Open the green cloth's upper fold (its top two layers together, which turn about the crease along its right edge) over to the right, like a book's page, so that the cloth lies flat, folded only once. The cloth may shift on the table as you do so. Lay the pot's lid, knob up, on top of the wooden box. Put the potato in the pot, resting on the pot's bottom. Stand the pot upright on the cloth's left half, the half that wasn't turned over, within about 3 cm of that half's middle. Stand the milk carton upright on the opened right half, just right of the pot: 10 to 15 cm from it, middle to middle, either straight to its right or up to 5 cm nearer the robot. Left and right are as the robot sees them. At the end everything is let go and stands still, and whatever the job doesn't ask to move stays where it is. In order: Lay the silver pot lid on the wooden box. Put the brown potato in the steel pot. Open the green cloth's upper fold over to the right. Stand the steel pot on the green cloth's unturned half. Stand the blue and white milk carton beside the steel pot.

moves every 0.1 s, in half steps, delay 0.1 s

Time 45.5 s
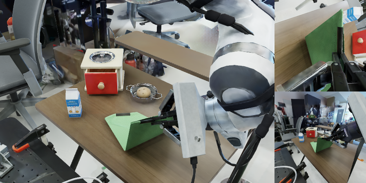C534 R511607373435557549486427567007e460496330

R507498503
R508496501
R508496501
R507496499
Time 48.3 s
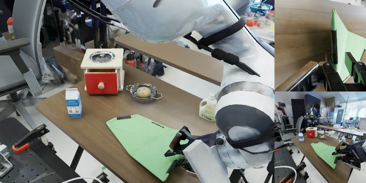C534 R521628360443570544447428545028e466505328

R512530488498492490500
R512528488498494490500
R511522489497496492500
R510518491497496492500
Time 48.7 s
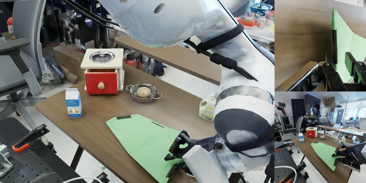C534 R521631360444571543444429543028e467507328

R510514491496496494500
R510510491496498494500
R508510491496498494500
R508510491496498494500
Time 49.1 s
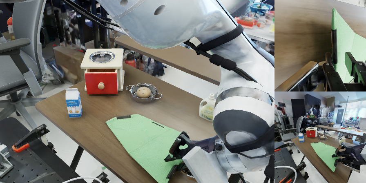C534 R522632360444571543443430543028e467507328

R505508493
R502506496
hold
hold
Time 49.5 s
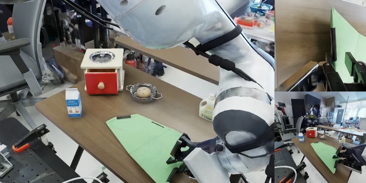C534 R523633359445573541441432544028e467507328

hold
hold
hold
R508504492492496488500
R518508484484492476500
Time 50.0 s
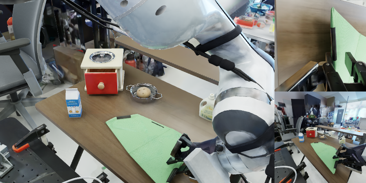C534 R523633358446574541441432544028e467507328

R520508483477490466500
R515502485474488463500
R503490488481492472500
R497486486479492472500
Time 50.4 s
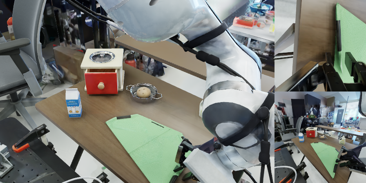C534 R528638357457585531429447547028e464504331

R498488480480492470500
R496488479482494475500
R492490483481492472500
R494492484479492467500
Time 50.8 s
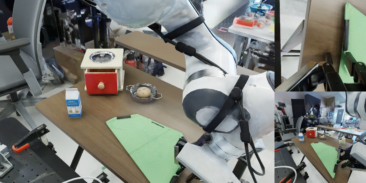C534 R530639355469593521421462548028e460499336

R492496483475490461500
R487496486473490460500
R484494487479494472500
R481492488487498486500
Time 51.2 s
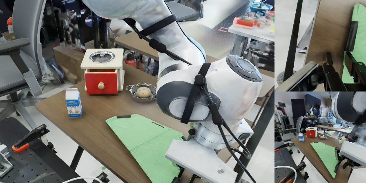C534 R531640355486599509413483546028e454495341

R482492486492502494500
R486494483496504498500
R487494484496506500500
R487494484496506500500
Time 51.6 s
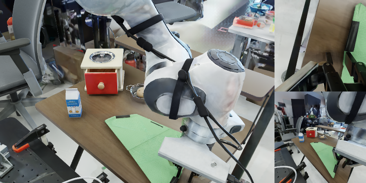C534 R530640355491599506411489544028e452493343

R490494487
R492494494
R496494500
R500496504
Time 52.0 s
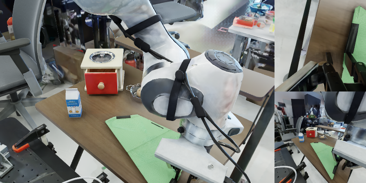C534 R529639353491599504412490546028e451493343

R503496503
R505496504
R506496502
R506496502
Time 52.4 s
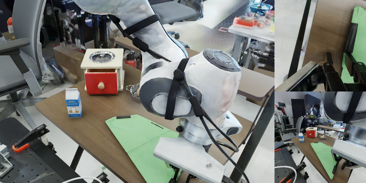C534 R528639353491599504412490547028e450492344

R504498502
hold
hold
hold
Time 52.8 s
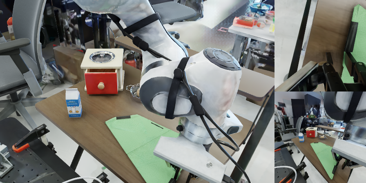C534 R529639353491599504412490547028e450492344

R502482501502500501494
R502464501502500501494
R493436532502500501495
R481414564
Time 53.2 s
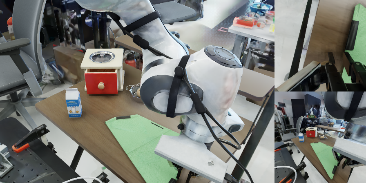C534 R530637353492600504412491546021e449491343

R467424588501512503500
R458442599498526504500
R455468596497536503500
R456486588495542502500
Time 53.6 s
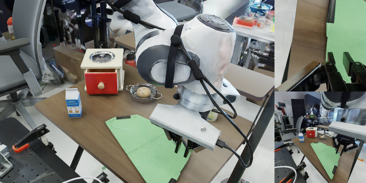C534 R528626366494600506415492553021e443486345

R465496566495536502500
R471498564495532502500
R475498568496530500500
R478500577496532500500
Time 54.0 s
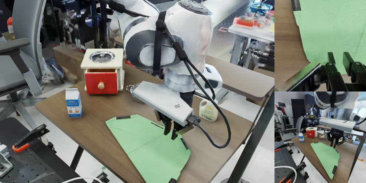C534 R523624379495600505427493567021e438485349

R485500565496524498500
R489502571496524498500
R491506577496526498500
R492508586494530498500
